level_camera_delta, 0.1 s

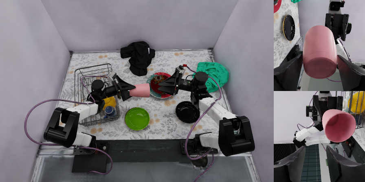R 103 689 436, -96 3 28, 3 100 0, 42. L -42 746 446, 93 6 37, 5 -100 5, 67. Camera 960, -2 86 51, 100 3 0

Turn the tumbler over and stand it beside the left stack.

R498502502501502501501 L502484491507506495459
